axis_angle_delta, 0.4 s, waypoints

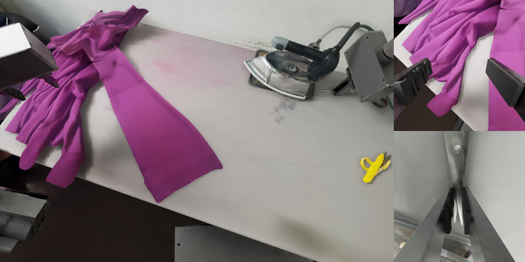R 599 -303 15, 9 0 -100, -100 -1 -9, 10. L 513 523 175, 31 14 -94, 43 -90 0, 68. Camera 239 182 551, 39 -3 -92, -3 -100 2

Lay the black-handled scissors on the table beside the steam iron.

right position: -1.6 0.7 0.2; gripper: 0.0
left position: 0.0 0.0 0.0
